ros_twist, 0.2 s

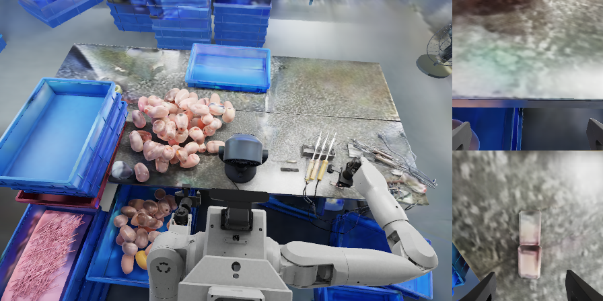R 478 -585 58, 2 0 -100, 94 -34 2, 53. L 365 243 7, 80 0 -60, 1 -100 2, 89. Camera -94 35 1304, 50 2 -87, 7 -100 2

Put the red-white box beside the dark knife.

right_twist: {linear: {x: -0.001, y: -0.002, z: -0.104}, angular: {x: 0.01, y: 0.01, z: -0.02}}
right_gripper: {position: 0.055}
left_twist: {linear: {x: 0.000, y: 0.000, z: 0.000}, angular: {x: 0.00, y: 0.00, z: 0.00}}
left_gripper: {position: 0.089}
